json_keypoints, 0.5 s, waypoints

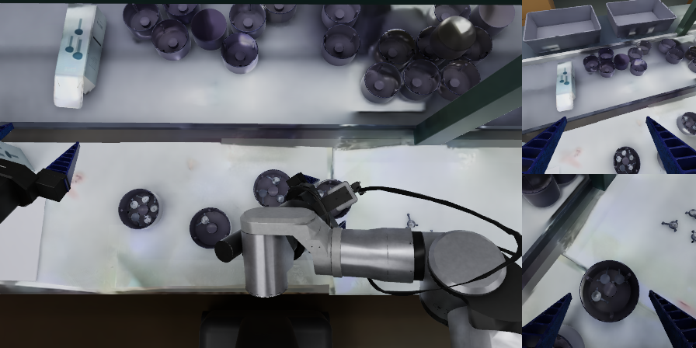R 367 -148 69, 35 -54 -76, -85 -52 -3, 103. L 438 317 341, 77 -23 -59, -27 -96 2, 103. Camera 302 -2 859, 16 0 -99, 0 -100 0
{"right": {"points": [324.9, -83.2, 160.4, 419.9, -116.7, 70.8, 315.0, -180.2, 67.4]}, "left": {"points": [344.8, 344.8, 411.4, 420.6, 257.8, 341.5, 454.5, 376.4, 339.6]}}

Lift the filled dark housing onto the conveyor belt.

{"right": {"points": [313.1, -82.3, 154.9, 413.8, -107.1, 68.6, 318.7, -185.7, 68.4]}}
